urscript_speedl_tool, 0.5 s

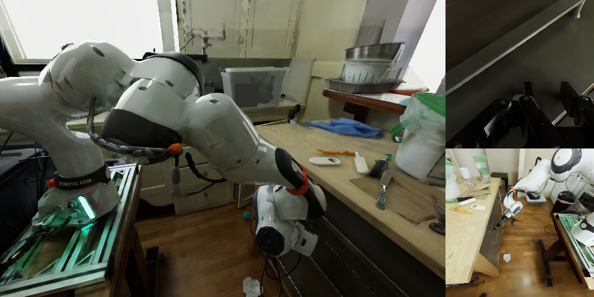R 303 568 513, 54 53 66, -26 -64 73, 36. Camera 317, 1 44 90, 100 -2 0

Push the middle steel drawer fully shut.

speedl(in_tool([0.000, -0.001, 0.000, 0.00, 0.00, 0.00]), a=5)
rq_move(150)
